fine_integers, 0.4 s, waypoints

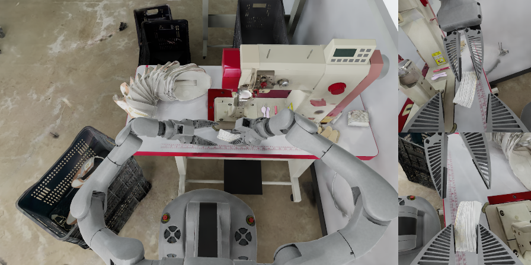R 542 -102 102, 25 48 -84, 97 -16 20, 41. L 549 -21 118, 18 -86 -48, -90 5 -44, 81. Camera 1 11 1124, 48 3 -88, 3 -100 -2
54190,-10154,10240,-21130,-19024,-7794,4063,54928,-2070,11770,14036,-19340,12982,8059

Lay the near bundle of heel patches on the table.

54258,-10167,10288,-21127,-19031,-7825,3543,55789,-5713,9868,13327,-20013,12332,8142
